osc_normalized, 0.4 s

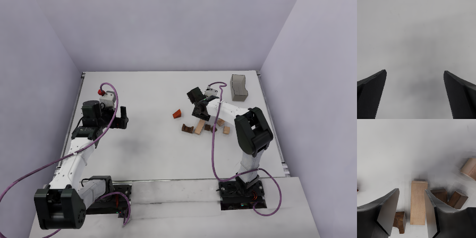R 378 -154 61, 52 -23 -82, -43 -90 -1, 39. L 310 263 168, 78 -25 -57, -25 -96 8, 91. Camera -166 18 952, 51 -4 -86, -4 -100 3

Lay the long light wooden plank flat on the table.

[0.003, -0.006, -0.026, -0.004, -0.002, -0.005, 0.15, 0.000, 0.000, 0.000, 0.000, 0.000, 0.000, -1.00]
